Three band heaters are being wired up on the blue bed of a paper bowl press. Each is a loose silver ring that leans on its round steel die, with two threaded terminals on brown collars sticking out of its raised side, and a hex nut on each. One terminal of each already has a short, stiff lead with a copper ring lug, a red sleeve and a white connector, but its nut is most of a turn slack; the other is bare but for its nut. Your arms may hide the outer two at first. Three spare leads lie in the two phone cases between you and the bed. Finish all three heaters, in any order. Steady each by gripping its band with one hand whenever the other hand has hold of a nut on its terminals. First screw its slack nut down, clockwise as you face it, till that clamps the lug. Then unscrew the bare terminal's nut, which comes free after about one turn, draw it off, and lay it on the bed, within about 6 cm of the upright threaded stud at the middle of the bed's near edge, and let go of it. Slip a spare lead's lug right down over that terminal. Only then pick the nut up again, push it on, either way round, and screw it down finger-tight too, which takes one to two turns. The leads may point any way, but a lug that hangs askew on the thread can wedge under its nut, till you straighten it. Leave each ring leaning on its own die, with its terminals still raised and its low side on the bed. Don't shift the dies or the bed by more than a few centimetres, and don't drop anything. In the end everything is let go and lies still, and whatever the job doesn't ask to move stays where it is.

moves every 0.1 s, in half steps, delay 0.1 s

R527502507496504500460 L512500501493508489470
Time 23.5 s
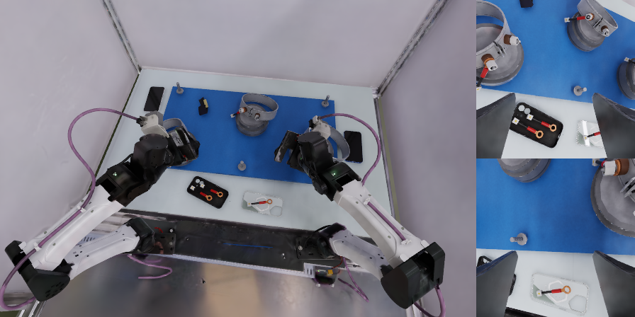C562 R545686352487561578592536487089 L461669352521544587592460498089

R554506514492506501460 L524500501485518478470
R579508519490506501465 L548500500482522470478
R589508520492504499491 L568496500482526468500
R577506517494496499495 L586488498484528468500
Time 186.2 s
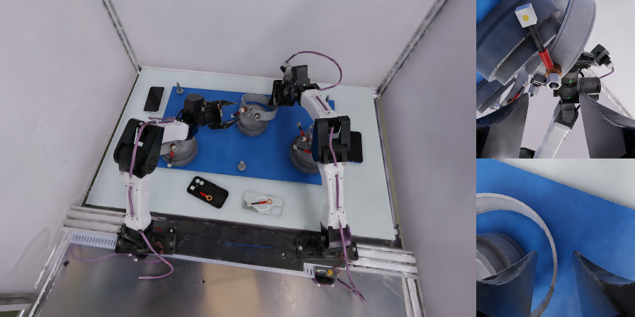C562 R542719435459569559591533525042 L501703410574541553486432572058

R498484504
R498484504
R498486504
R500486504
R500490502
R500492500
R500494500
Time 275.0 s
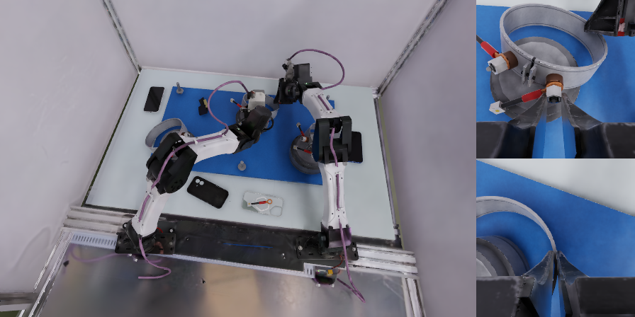C562 R544718436459568560591533525005 L522705404516541590598501482015

L502492502516532581490
L502492500516532581490
L502492500516532581490
L504492500516534581490
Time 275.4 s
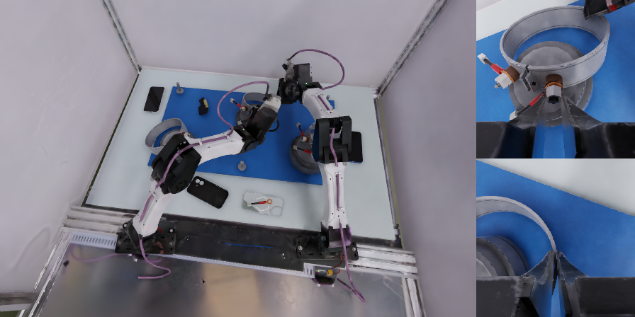C562 R544718436459568560591533525005 L522705404516541590587538468015

L504492500516534581490
L504492500516534581490
L506492499518534580490
L504492498518534580490
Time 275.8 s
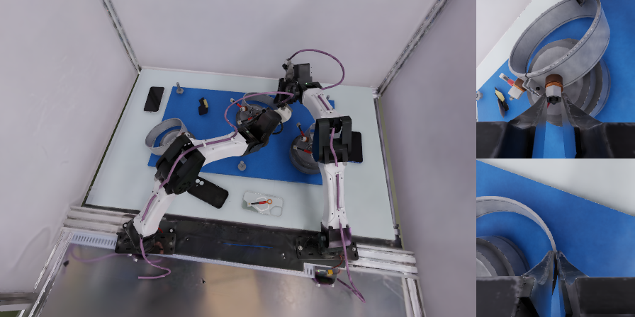C562 R544718436459568560591533525005 L522705404516541590559569458015

L506492497518534580490
L506492497518532580490
L506492497517532578490
L509494493517530571490
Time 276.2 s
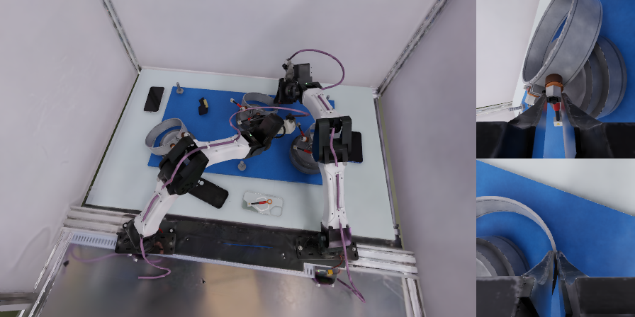C562 R544718436459568560591533525005 L522705403516541590521587456015

L513496490516528563490
L513496488513520543490
L513494490509514525490
L513494490505508509490
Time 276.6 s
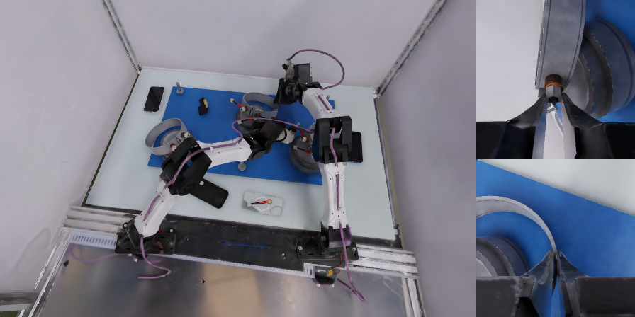C562 R544718436459569560591533525005 L522705403515541590493591460015

L513494490504506502490
L513494490
L513494490
L511494493
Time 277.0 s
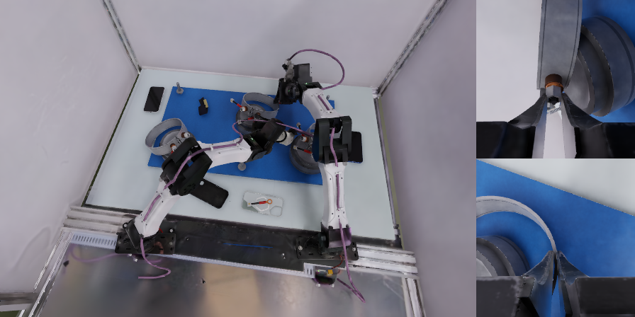C562 R544718436459569560591533525005 L522705403515540590490592461015

L509496495
L507496495
L507496495
L507496495
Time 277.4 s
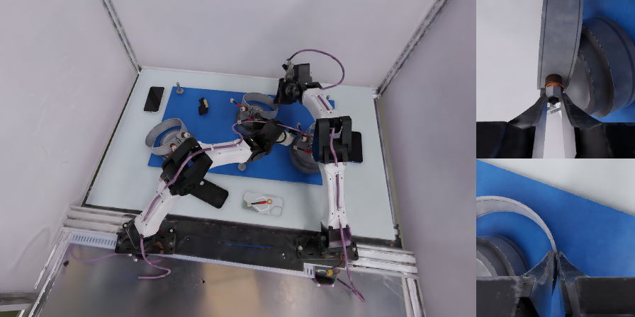C562 R544718436459569560591533525005 L522705403515539591491592462015

L507496495
L505494495
L505496495
L506496497
L506496497
L506496497
L506496497
L504496498
L504496498
L504496498
L504496498
L504496498
L504496498
L504496498500500500540
L504496498500500500540
L502496500500500500539
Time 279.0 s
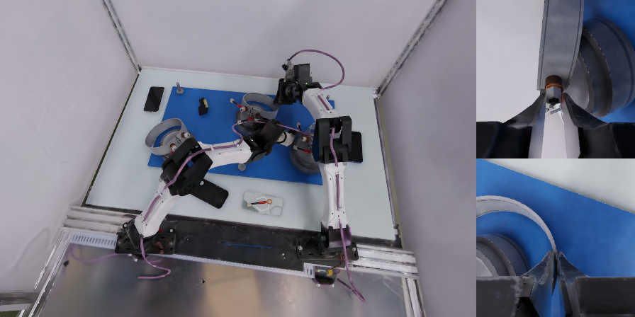C562 R543718435458569559591534525005 L525706402519540590490592461052

R503498508 L485494508502494502506
R507498511504504498496 L474492517502490502500
R509498511506504497496 L470492520502488502500
R509498511506504497496 L472492517502488502500
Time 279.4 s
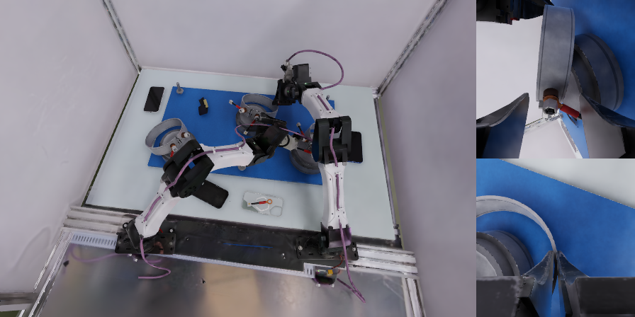C562 R542718434457569558590534526005 L526706401520540589490591461058

R509498511504504498496 L477492513502490502500
R507498511 L486492504502494502500
R507498511 L496492497
R507498511 L499492490499496494500
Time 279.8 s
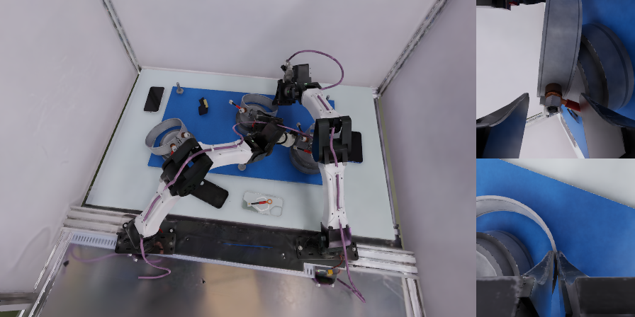C562 R542718434457569558590534526005 L524705402517540590491592461058

R507498511 L502494484498494486500
R507498511 L501494476495488472500
R507498511 L502494469492486463500
R505498509 L501500472485472429500
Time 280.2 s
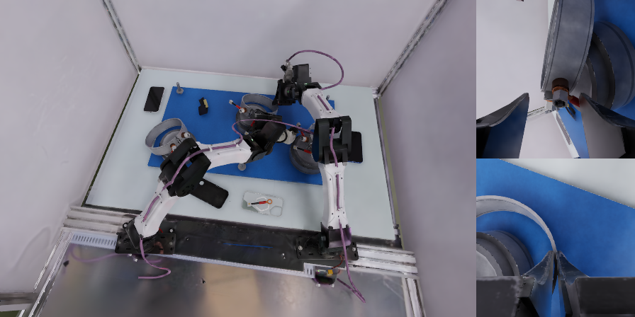C562 R542718434457569558590534526005 L522702402516538591503592461058

R503498510 L501508478480462402500
R501500506 L504520481473452378500
R501500506 L506528483470448367500
R498502504 L507530487469446359500
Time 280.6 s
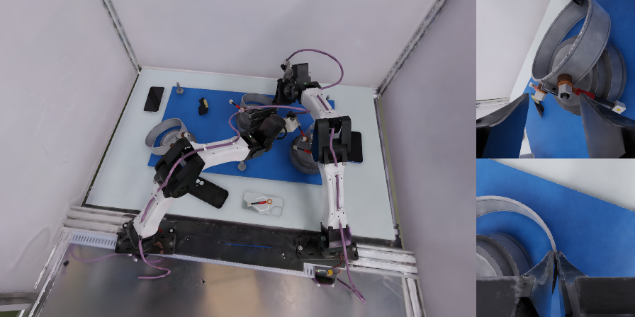C562 R542717435459569559591532525005 L523699399516537592555574461058

R498502504 L503526492468444355500
R498504502 L503528492468446353500
R498504502 L507530489468448353500
R496506500 L513532488468448351500
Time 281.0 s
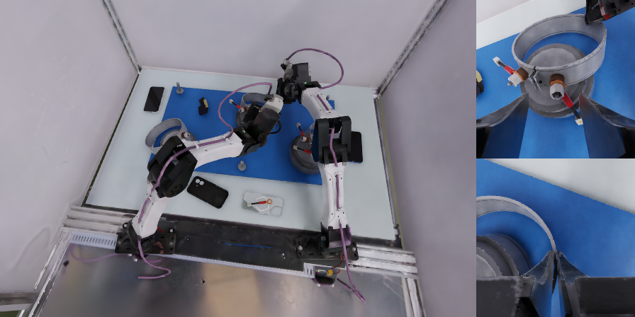C562 R543717435460569560591532525005 L521699400513537592597516480058

R496506500 L517530490470448351500
R496506500 L519526492472448348500
R498506500 L517522492472448348500
R496506500 L517518494473446346500
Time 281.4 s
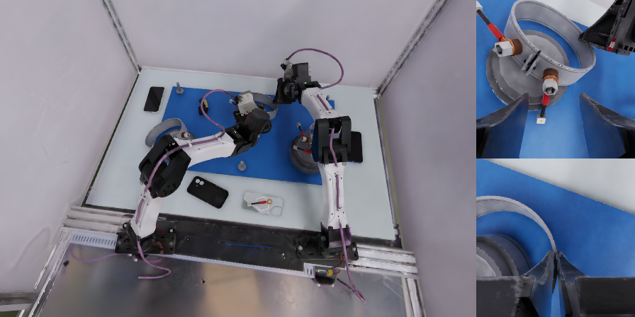C562 R543717435459569560591532525005 L520701399513539591586449510058

R498506500 L515514494473446346500
R498504500 L506514497479456372500
R498504500 L496516498482468401500
R498504500 L494516499488480435500
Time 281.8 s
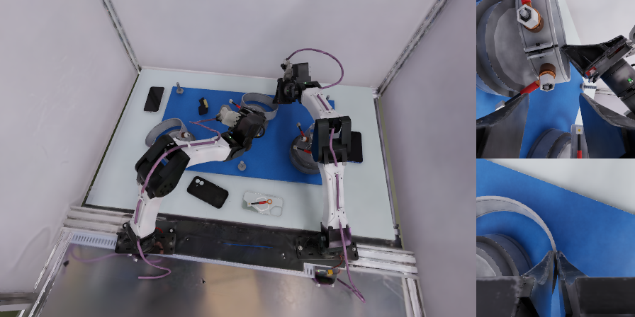C562 R543717435459569560591532526005 L520701400513540591534412533058

R498504500 L498514500489486445500
R498504498 L506516497490486449500
L508526497490488449500
L508534501488488451500
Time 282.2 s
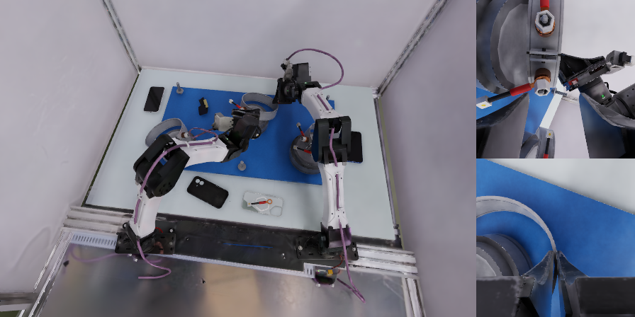C562 R543717435458569559591533526005 L519699401514538592502407538058

L508542503490492465500
L509550505489496479500
L508558503491502491500
L508562503492504499500
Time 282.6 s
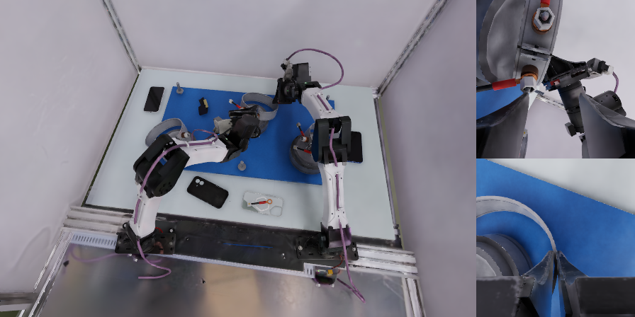C562 R543717435458569559591533526005 L519696403514536592487408538058

L510564503492506503500
L512566499491506505500
L512566499491508507500
L510566497491508507500
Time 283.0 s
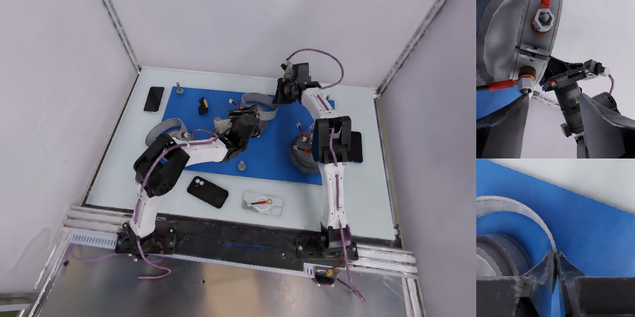C562 R543717435458569559591533526005 L519696403515536592485409538058

L510566497491508507500
R504502502 L508560497491506509500
L503554496491504509500
L499552494491504511500
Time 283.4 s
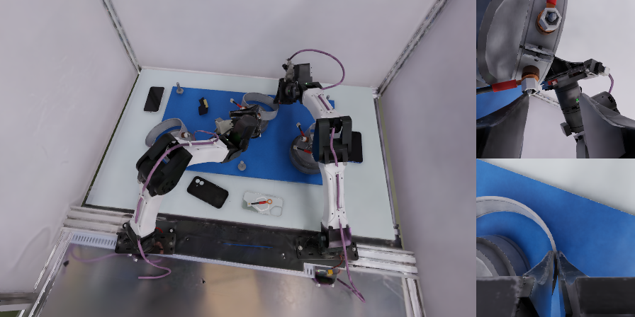C562 R544717436459568560591533525005 L521698404517535592483409537058

R496500497 L495552493490502513500
R495500495 L491544493491502513500
R495500495 L491512495497500506500
R495500495 L488506497497496508500
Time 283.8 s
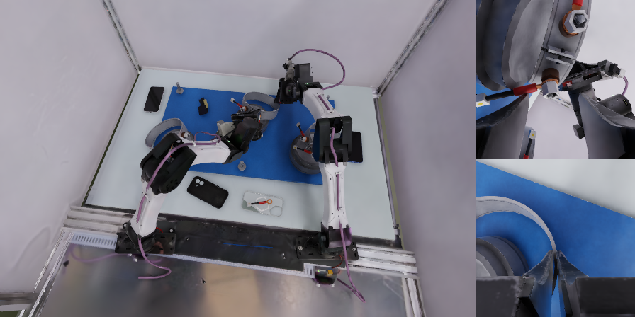C562 R544717436459568561591533525005 L522704403519539590487410541057

R495500495 L486504498499496506500
R495500495 L488502497499496506500
R495500495 L488502499499496506500
R495500495 L488502499499496506500
R495500495 L488500499
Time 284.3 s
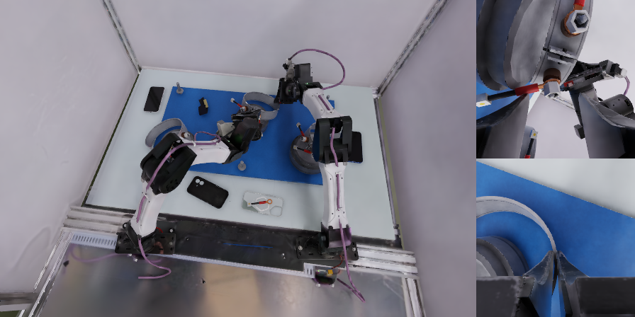C562 R544717436459568561591533525005 L522704403519539590487410542057

R495500495 L488500499
R497500494 L490500501
R498502496 L492498501
R500502496 L494498503
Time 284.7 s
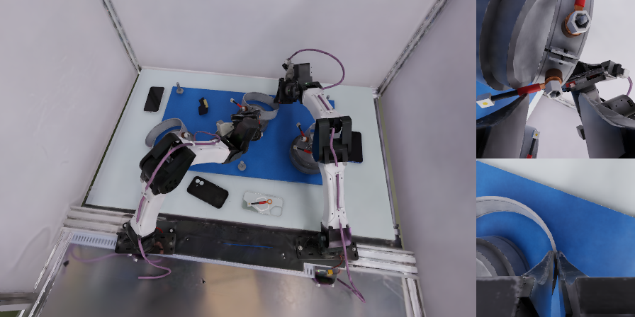C562 R544717436459569560591533525005 L521705402517541590490410543057

L494498503
L505484505505500493500
L513478505505502489500
L517478504505504487500
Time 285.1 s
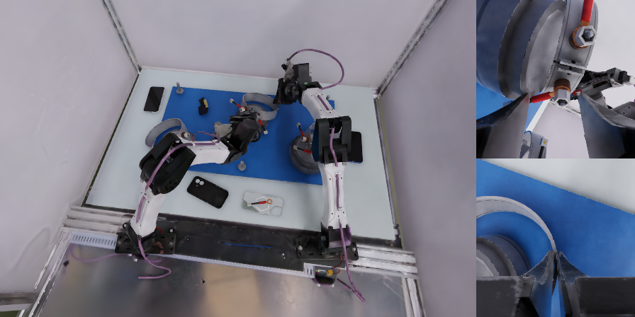C562 R543717435459569560591533525005 L518707402512542590493410543057

L517478504505504487500
L517478504505504487500
L518480502505504487500
L520480500505506489500
L522480497505506489500
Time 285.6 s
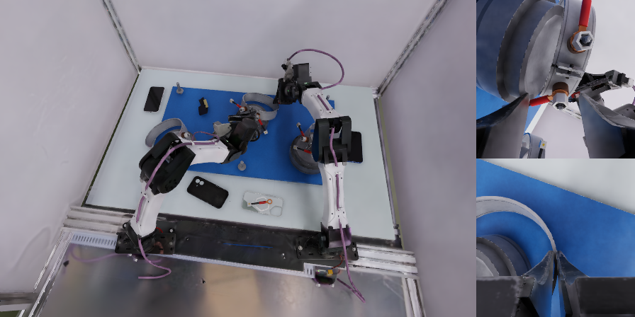C562 R543718435459569560591533525005 L518707403513542590492410543057

L520482498503506492500
L516488498501504494500
L512492497
L508492499
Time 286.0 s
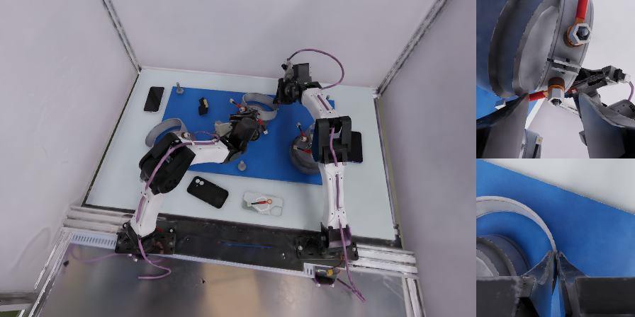C562 R543718435459569560591533525005 L519706403516541590490410542057

L506492499
L502492502
L502492502
L502494502505508522500
L502492502509518543500
L498494504511524555500
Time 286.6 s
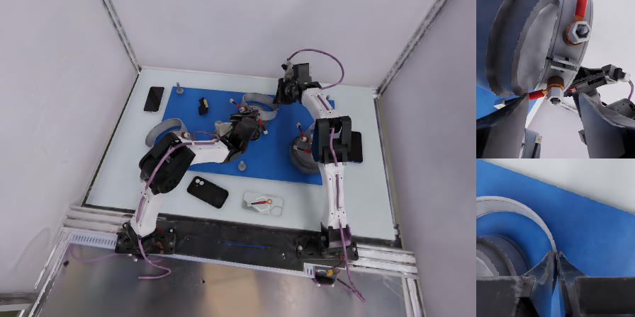C562 R543718435459569560591533525005 L520705403516540590495409541057

L494498503511526561500
L494502501508520547500
L492500501504514532500
L490496503502508520500
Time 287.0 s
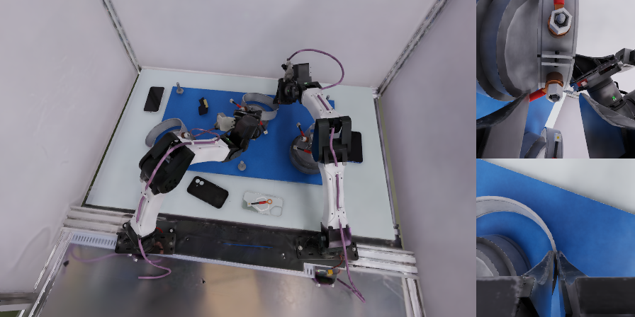C562 R543718435459569560591533525005 L521705403518539590518409536057

L490494503499504512500
L489492505501502508500
L489492505501500506500
L489492505
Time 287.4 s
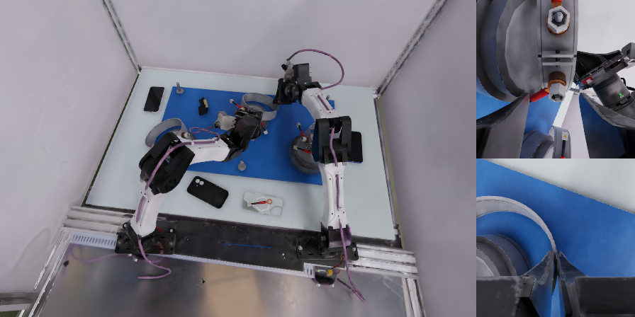C562 R543718435459569559591533525005 L521706403518540590523409536057

L492490503
L496488500
L500486500
L500488500
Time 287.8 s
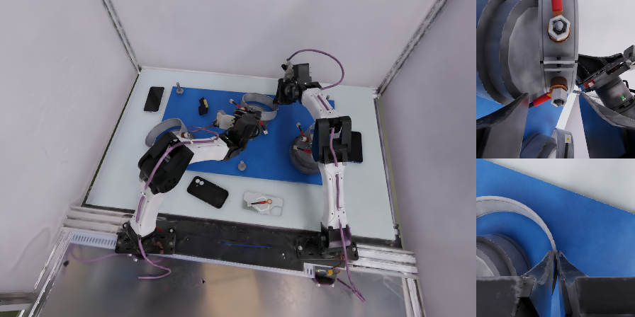C562 R543718435459569559591533525005 L520705403517540590524410536057

L500494500
hold
hold
hold
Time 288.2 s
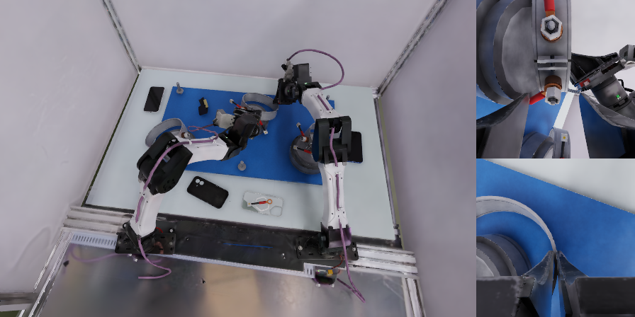C562 R543718435459569559591533525005 L520704403517540590524409535057

L500502500503508522460
L500502500507518543460
L504500498507516541460
L507500495506514530481
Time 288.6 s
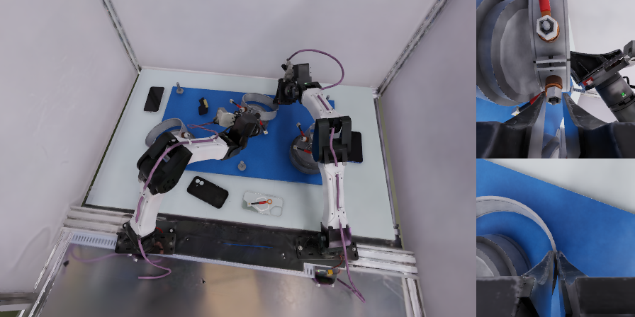C562 R543718435459569559591533525005 L520704403517540590536412532016

L505500495504508516485
L505500495503504508486
L505500495504508520486
L505500495506514534490
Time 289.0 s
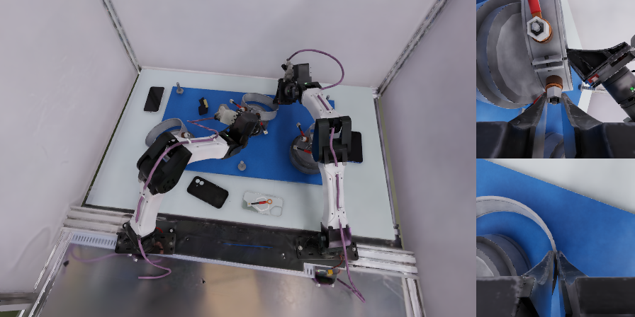C562 R543718435459569559591533525005 L520704403517540590544415529015

L506500497510522553490
L508500497512528567490
L506500497515532577490
L508500497518534582490
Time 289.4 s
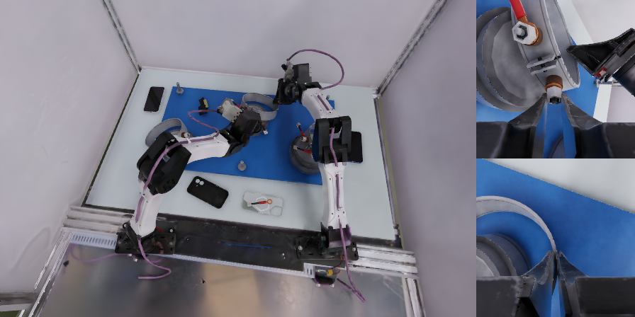C562 R543718435458569559591534525005 L520704403517541590566428520015

R502498502 L506500499518536584490
R504496503 L506500501520534584490
R505496505 L507502505520534586490
R505496505 L509502505522534584490
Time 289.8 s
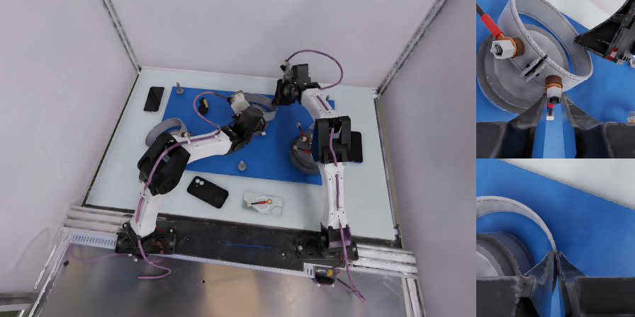C562 R541718434456569558590535526005 L520703402518542589591458501015

R505496505 L507502507522534586490
R505496505 L505502509522532586490
R505496505 L505502509522532586490
R505496505 L505502509524530586490
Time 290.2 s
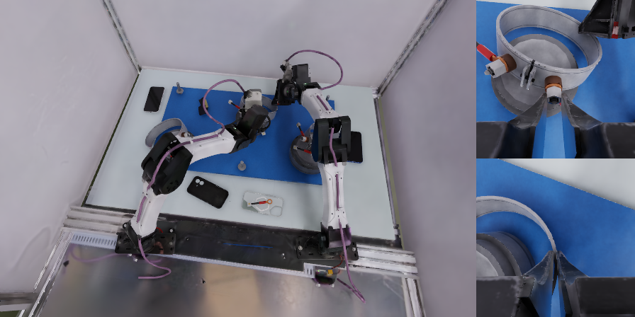C562 R541718434456569558590535526005 L521703402519543588598497480015

R505496505 L505502509524530586490
R505496505 L505502509526530585490
R505496505 L503502510524530586490
R505496505 L503500510524530584490
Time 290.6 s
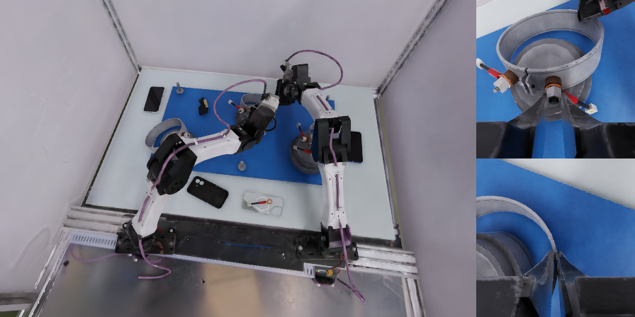C562 R541718434456569558590535526005 L521703402519542588586536464016

R505496505 L503500510524530584490
R505496505 L503500510526530585490
R505496505 L505500509526530585490
R505496505 L503498510526530585490
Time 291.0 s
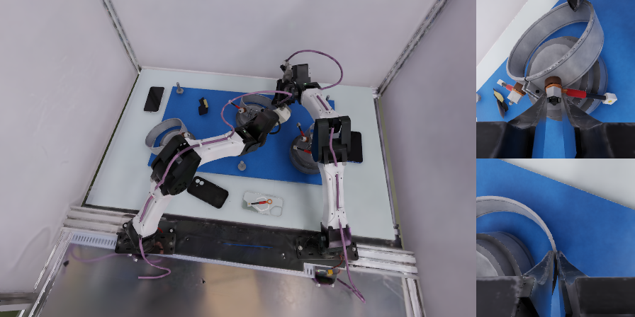C562 R542718434457569558590534526005 L522704402520543588557568454015

R505496505 L503498510526528583490
R503496506 L503498510528530583490
R502496504 L505496509528528583490
R500498504 L505496509530530583490
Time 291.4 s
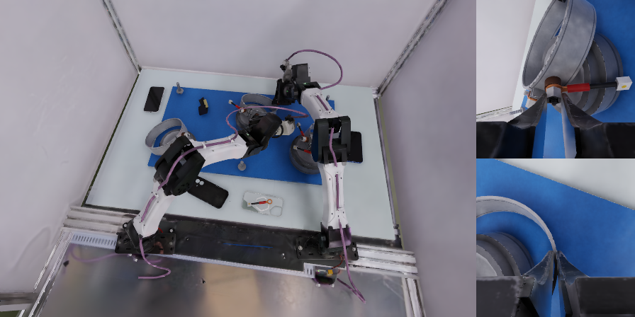C562 R542718435458570559591533525005 L522705402520544587517586452015

L507498505527524573490
L510502503526522563490
L510500501523514542490
R496498500 L510500501519506526490
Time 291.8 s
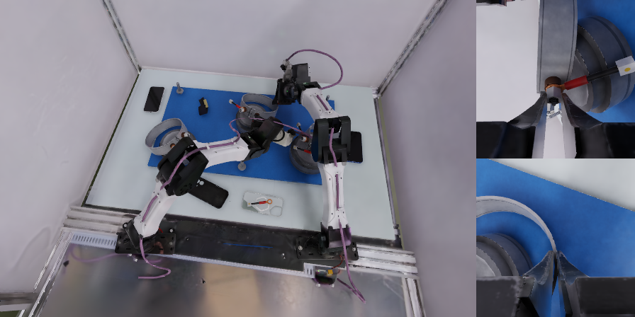C562 R542718435459570559591533525005 L522705402519545588482589458015

R496498500 L510500501516502512490
L510500501515498504490
R496498500 L510500501512498501490
R496498500 L510500501512496499490
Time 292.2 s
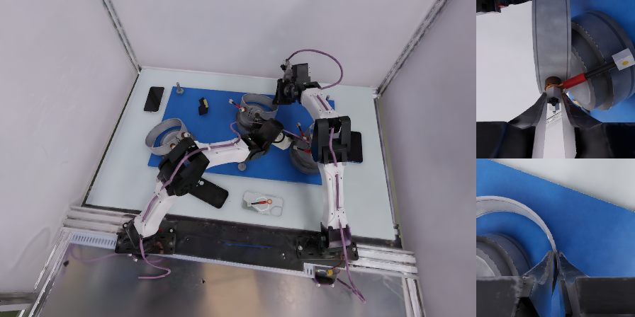C562 R543718435459570559591533525005 L522705402518544588475589461015

R496498500 L508500501510496497490
R496500498 L508498501507498495490
R496500498 L508498501505500495490
R496502497 L506498499
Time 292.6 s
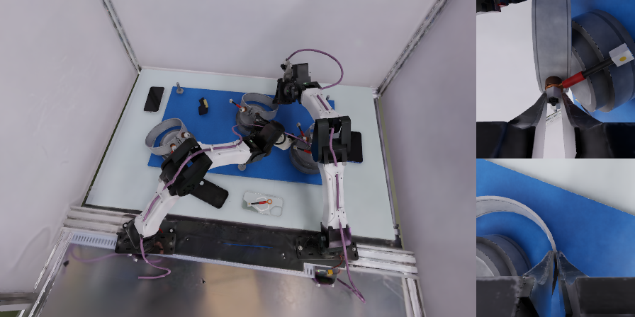C562 R543717436459569560591532526005 L522705403516540590475590465015

R495502495 L506498499
R495504495 L506498497
R495504495 L506498497
R495504495 L506498497
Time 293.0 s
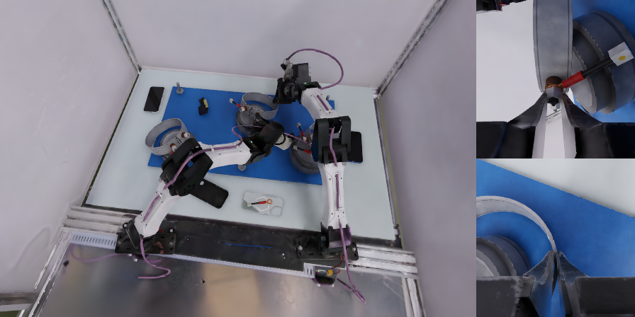C562 R543717436459568560591532526005 L522705403516539591476591465015

R497504494 L506498497
R497502494 L506498497
R497504494 L506498497
R495504495 L506498497
R497504494 L506498497498502498540
R497504494 L506498497498502498540
R497504494 L504498498498502498539
R497504494 L494504503496500502506
R497504494 L485506508496498502500
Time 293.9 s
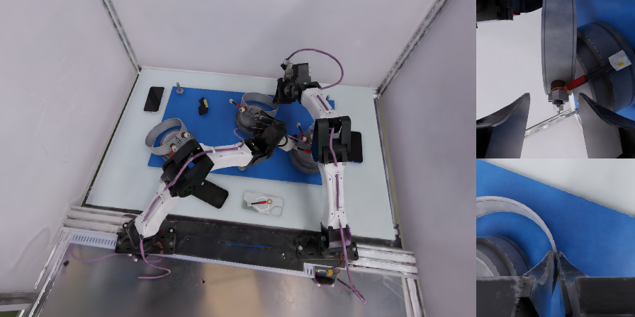C562 R543717436459568560591532526005 L526704401520537591477592467057

R497504494 L481506510496496502500
R497504494 L483506508496496502500
R497502494 L483506508497496504500
R495502495 L488504503
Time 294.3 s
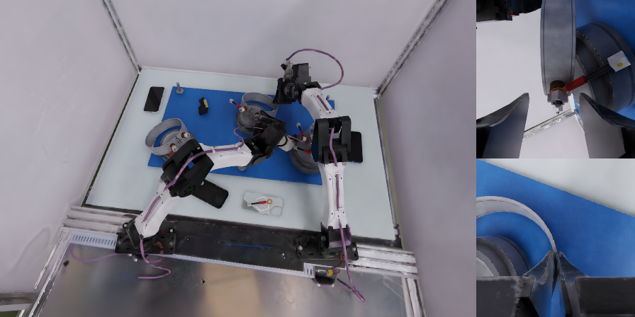C562 R543717436459569560591532525005 L524705402518538591477591466058

R496502497 L494500497
R498502496 L499496490497496492500
L498492484498494484500
L497486476494488470500
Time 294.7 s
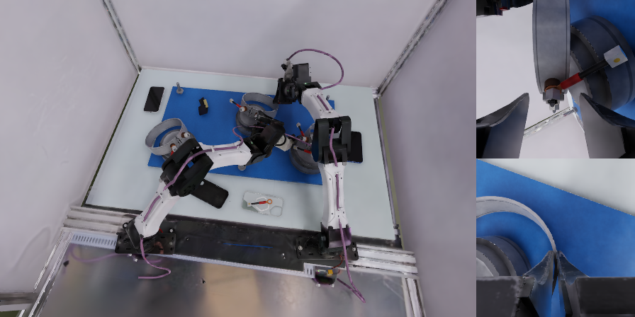C562 R543717436459569560591532525005 L523706402517540590478591464058

R498502496 L496478470493484459500
L497482472487468423500
L497490478481456391500
L498500484474444368500
